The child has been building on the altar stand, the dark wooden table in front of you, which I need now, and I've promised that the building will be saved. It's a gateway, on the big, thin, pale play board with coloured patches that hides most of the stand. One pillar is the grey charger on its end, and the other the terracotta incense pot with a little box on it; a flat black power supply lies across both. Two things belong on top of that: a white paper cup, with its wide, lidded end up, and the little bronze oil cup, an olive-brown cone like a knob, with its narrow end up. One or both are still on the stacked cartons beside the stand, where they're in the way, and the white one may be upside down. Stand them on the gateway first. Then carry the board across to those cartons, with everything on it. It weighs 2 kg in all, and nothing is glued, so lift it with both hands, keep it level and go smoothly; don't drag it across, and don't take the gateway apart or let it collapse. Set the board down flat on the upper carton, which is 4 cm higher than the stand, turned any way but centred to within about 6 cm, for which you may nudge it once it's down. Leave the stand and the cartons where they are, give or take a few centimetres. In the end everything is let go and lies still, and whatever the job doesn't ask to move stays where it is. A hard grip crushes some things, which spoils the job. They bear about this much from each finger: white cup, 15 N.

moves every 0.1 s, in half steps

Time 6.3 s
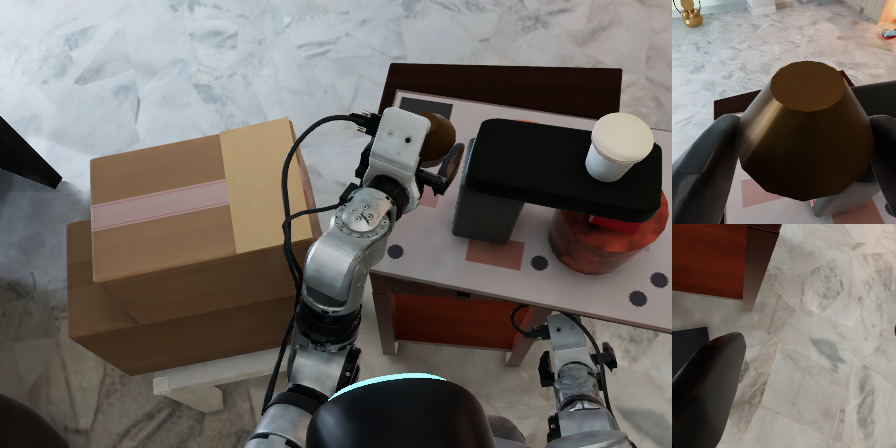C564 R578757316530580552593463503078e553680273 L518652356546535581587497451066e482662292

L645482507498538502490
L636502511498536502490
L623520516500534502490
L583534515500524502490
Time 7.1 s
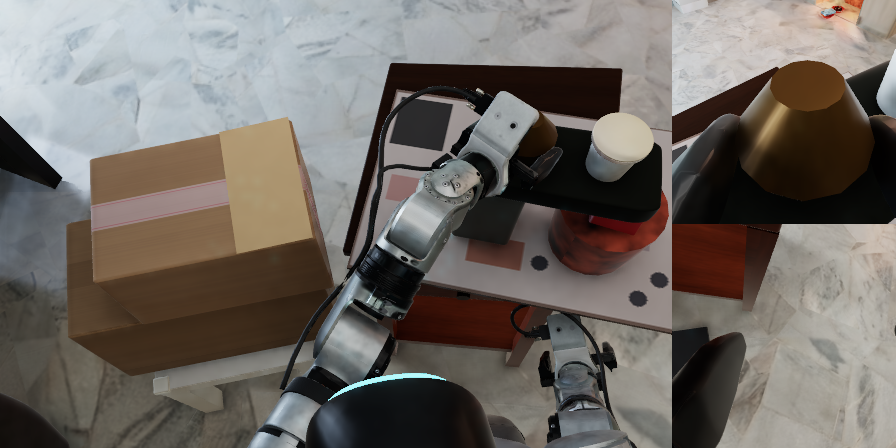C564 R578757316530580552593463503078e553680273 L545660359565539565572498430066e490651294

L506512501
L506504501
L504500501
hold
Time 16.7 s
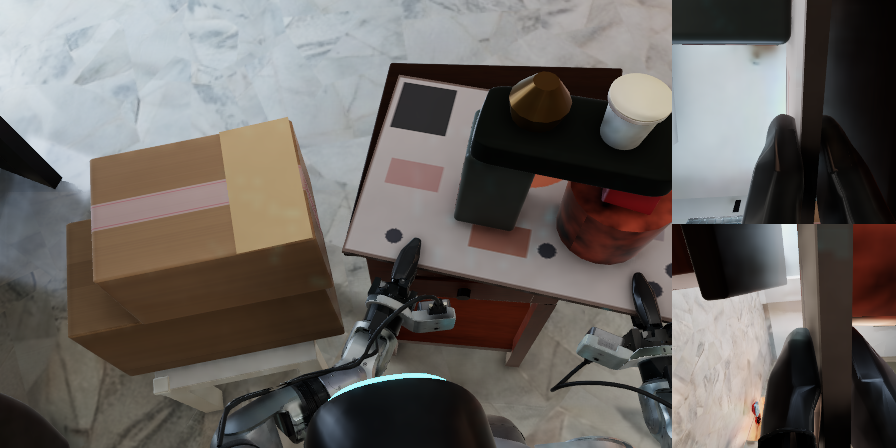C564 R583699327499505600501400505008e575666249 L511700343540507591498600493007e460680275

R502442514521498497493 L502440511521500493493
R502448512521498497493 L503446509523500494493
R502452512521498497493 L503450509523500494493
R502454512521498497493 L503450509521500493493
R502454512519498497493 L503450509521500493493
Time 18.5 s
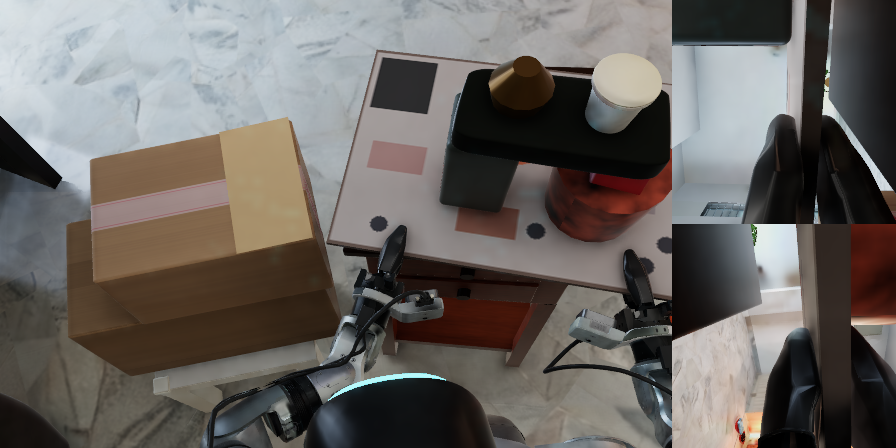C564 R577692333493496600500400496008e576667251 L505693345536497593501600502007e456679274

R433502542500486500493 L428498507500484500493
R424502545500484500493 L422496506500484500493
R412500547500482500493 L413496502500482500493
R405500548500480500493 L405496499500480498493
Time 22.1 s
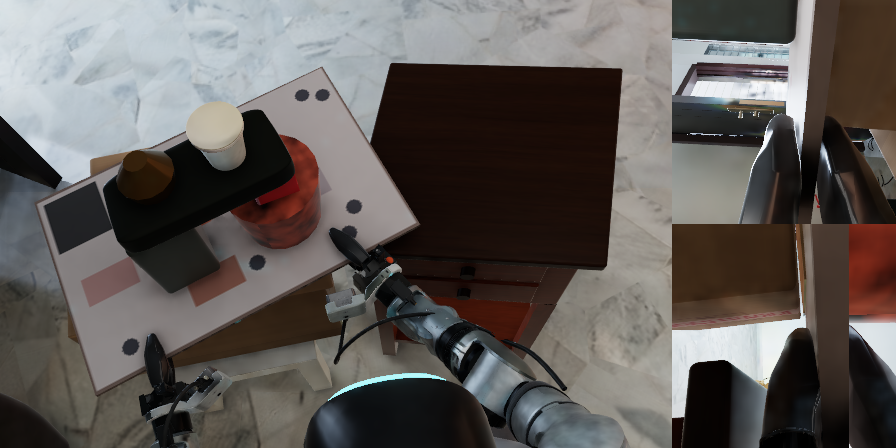C564 R481704349433498575502400500007e531674288 L417705312468497595503600504008e435669241

R474506486497492495494 L478520482486496502492
R470504483497490495494 L478520482486496502492
R474506486497492495494 L478520482486496502492
R476506486496492497494 L482518485488496502492
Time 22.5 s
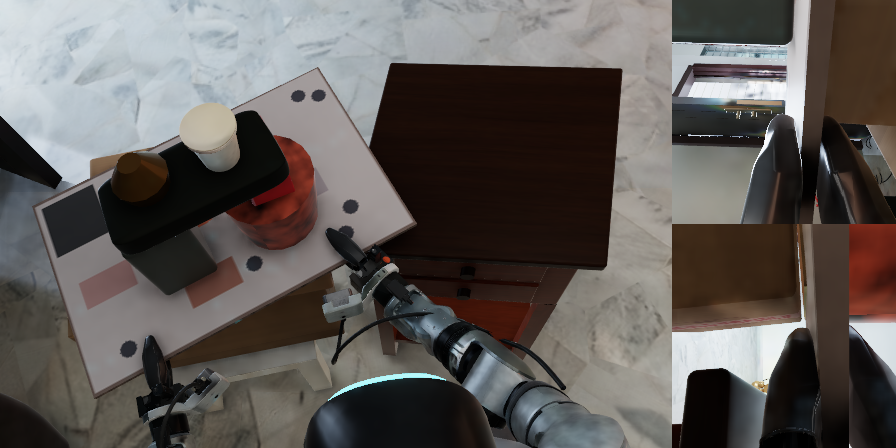C564 R479704349433500574501400500007e530674288 L416705311468499595502600502007e434668241

R484506487496494497494 L486514488489496502493
R491506491496494499494 L491512493492496501493
R493506491 L493512493494498499493
R495506493 L495510495494498499493
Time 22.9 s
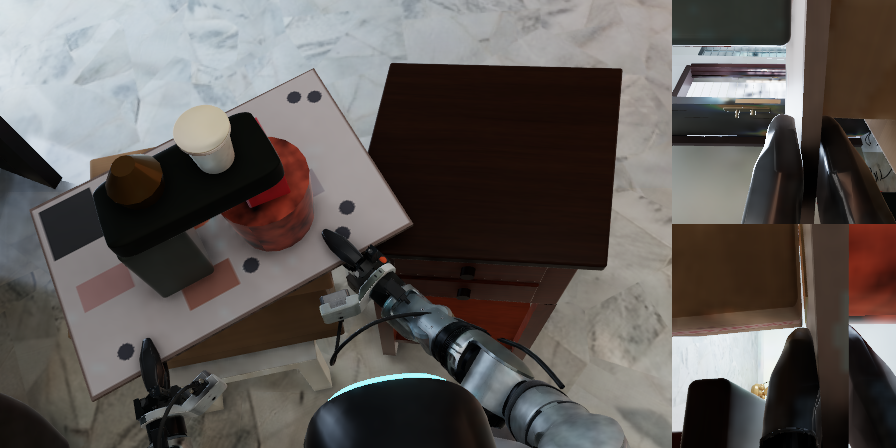C564 R478704349432500573500400500007e530673288 L415706311468500595501600501007e434668241

R497506493 L497510495
R497506493 L499508496
R497506495 L497510495
R499504496 L497510495
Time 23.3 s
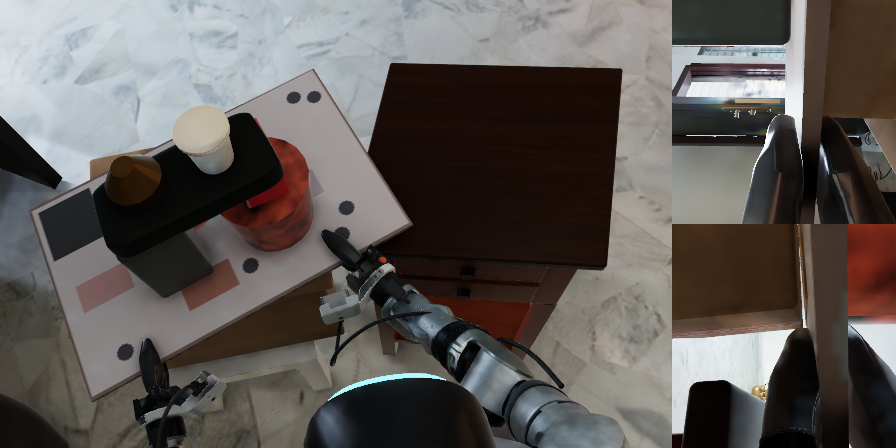C564 R478704348431500572500400500007e530673289 L415706311468500595502600501007e434668241

R499506496 L496508497
R499504496 L498506498
R500504498 L500506498
R498504498 L500504498
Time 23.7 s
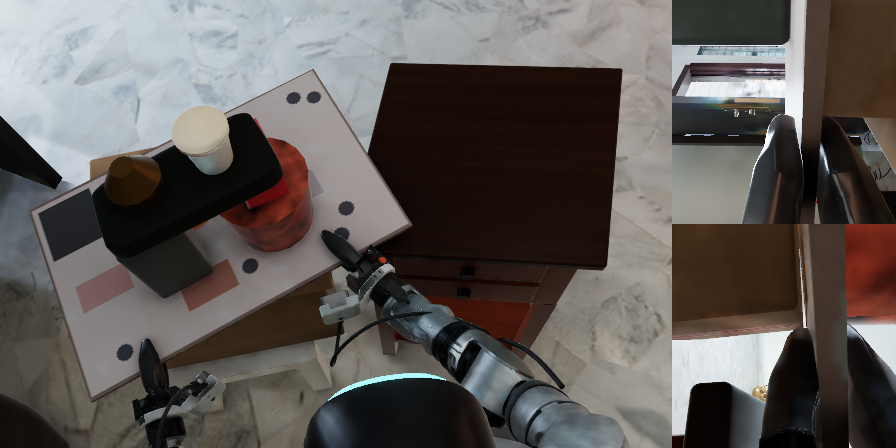C564 R478704348431500572501400501007e530673288 L415706310468500595502600500007e434668241

R500504498 L500504498
R500504498
R500504498500500498521 L500502498500498500521
R500502500500502500521 L500502498500500500521
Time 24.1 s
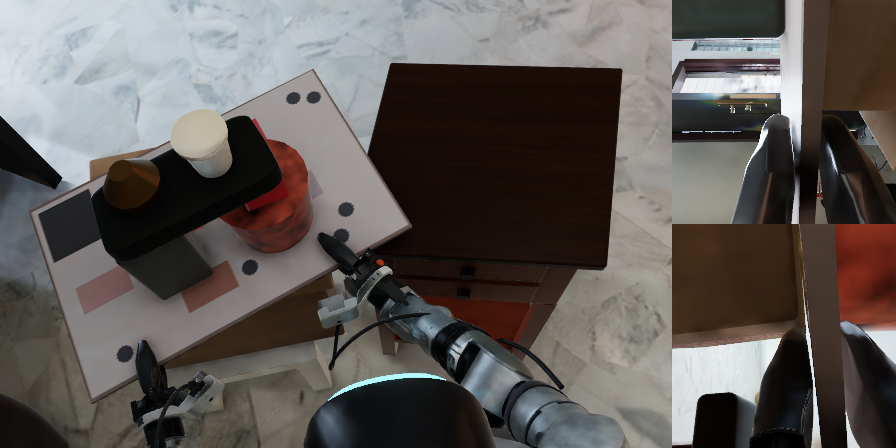C564 R476704346429500570503400502019e530674288 L413707310465503594501600498019e434668241

R509502507503506496515 L508500501502504500514
R522504516503508492500 L513496506504506499500
R516500513503506494500 L511496506
R507498507 L509496506
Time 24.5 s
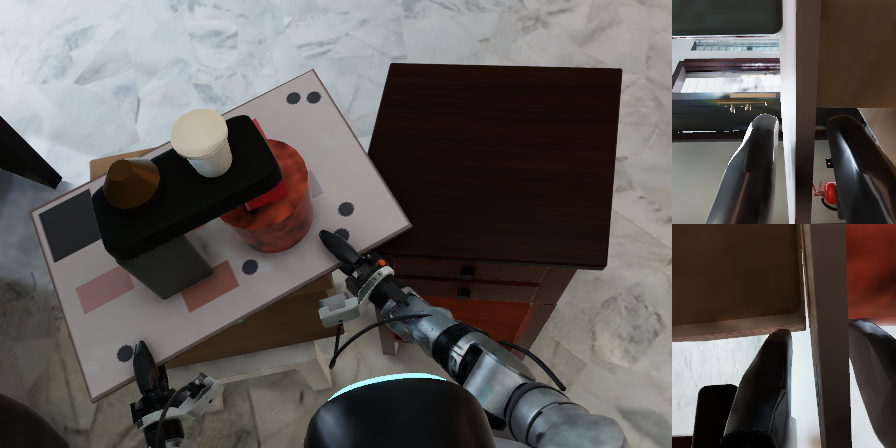C564 R478704347431501572501400502027e531674287 L414707310465502594501600498026e434668240

L505496505
R517502484 L514498478
R531498469 L520500451
R538488453 L525496431
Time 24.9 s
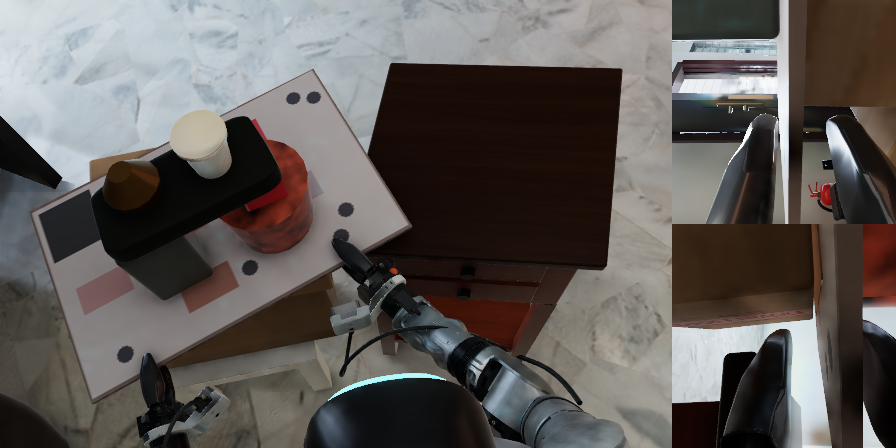C564 R483707344432502573499400503027e538678283 L417708304466503594503600498026e434667237

R536482449504496503500 L524490427
R539484445 L523490435
R541484448 L519492442
R534486453 L511494467
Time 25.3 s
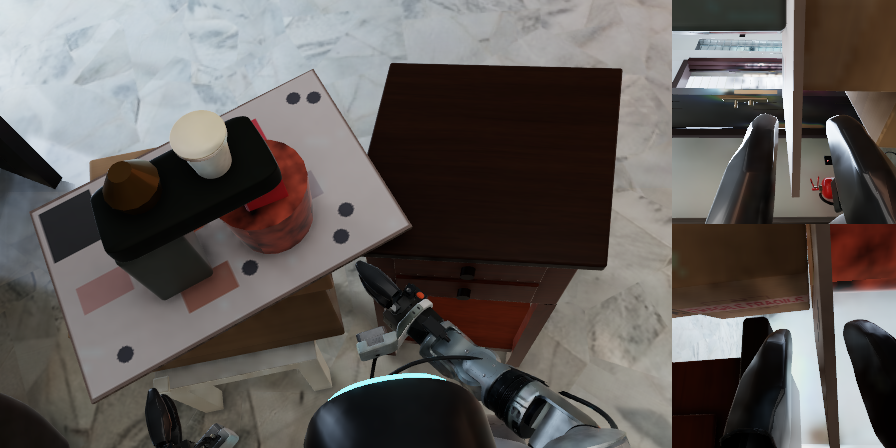C564 R491706335431502573500400502027e549681273 L421706292466501594502600499026e435664231

R529486460 L504498486
R518490477
R506494489
R501498496 L501502496
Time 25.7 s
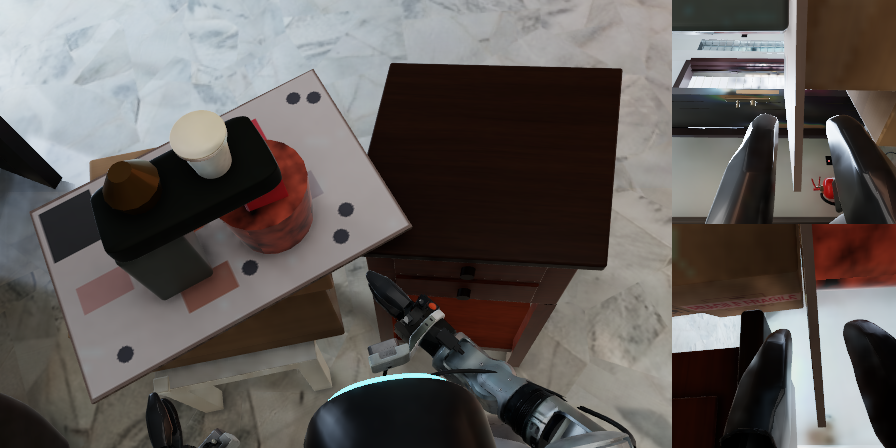C564 R494704331431500572501400501027e553681269 L421706292466501594502600500026e435663230

R503502496 L501502496
R503502496
R503502496
hold
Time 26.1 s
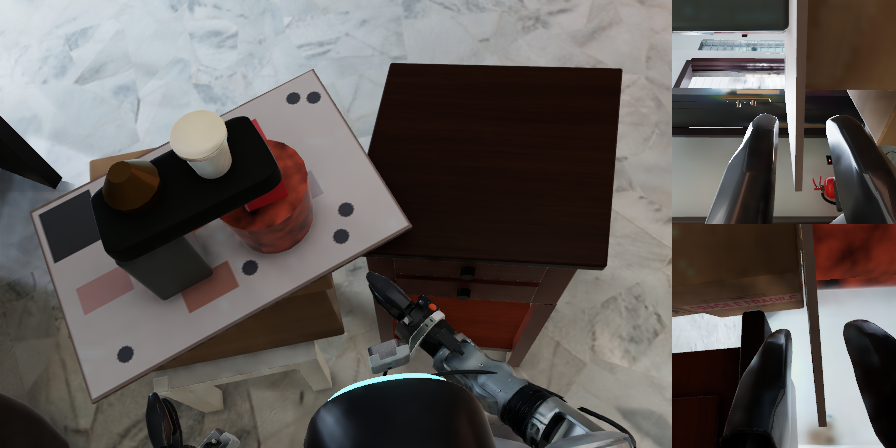C564 R494704331431500572501400501027e553681269 L421706292466501594501600500026e435663230

hold
hold
hold
hold
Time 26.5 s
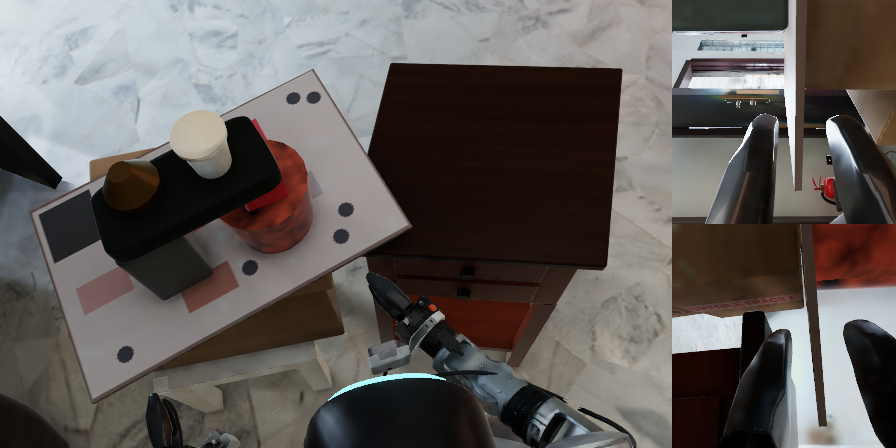C564 R494704331431500572501400501027e553681269 L421706292466501594501600500026e435663230

hold
hold
hold
hold
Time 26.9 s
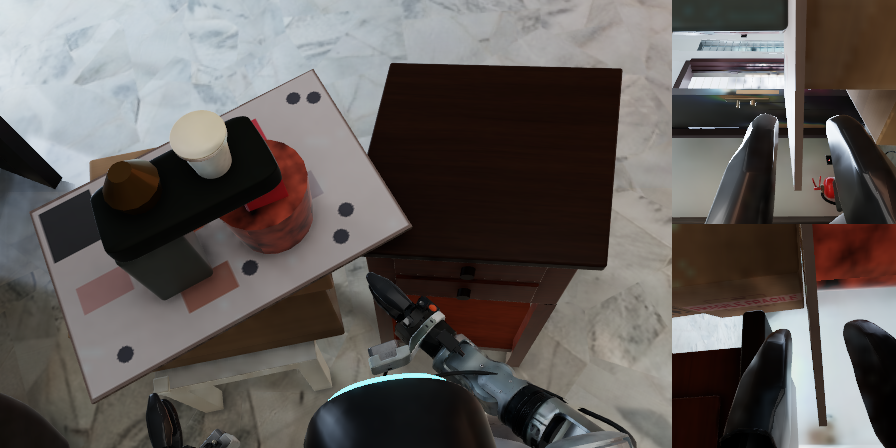C564 R494704330431500572501400501027e553681269 L421706292466501594501600500026e435663230

hold
hold
hold
hold
